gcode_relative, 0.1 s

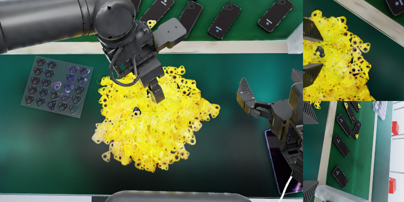R 372 -225 139, 80 14 -58, 18 -98 0, 108. L 358 44 42, -12 -5 -99, -82 -56 13, 47. Camera 153 3 870, 20 5 -98, 1 -100 -4

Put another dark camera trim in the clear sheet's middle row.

T2 G91 G1 X-0.6 Y-0.4 Z-0.2 A0.0 B0.0 C0.0 S44.1
